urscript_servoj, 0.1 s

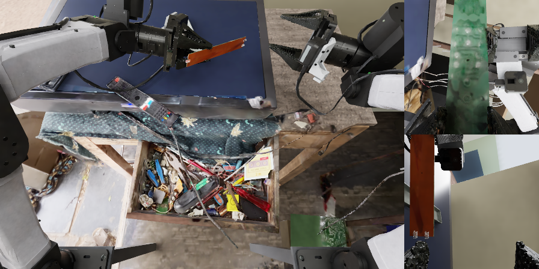R joints -2 108 60 53 -68 -68, 454 -168 249, 41 91 2, 26 -14 95, 61. L joints -19 124 97 -10 71 -66, 435 -8 215, -6 -98 -20, 18 -21 96, 30. Camera 63 -3 554, 44 1 -90, 0 -100 -1
servoj([-0.0301, 1.8835, 1.0526, 0.9205, -1.1911, -1.1859]) # right
rq_move(91) # right
servoj([-0.3334, 2.1557, 1.6988, -0.1827, 1.2334, -1.1515]) # left
rq_move(174) # left

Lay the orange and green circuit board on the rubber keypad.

servoj([-0.0168, 1.9370, 1.1303, 0.9469, -1.2411, -1.2301]) # right
servoj([-0.3325, 2.1160, 1.6773, -0.0128, 1.2734, -1.2992]) # left
rq_move(192) # left
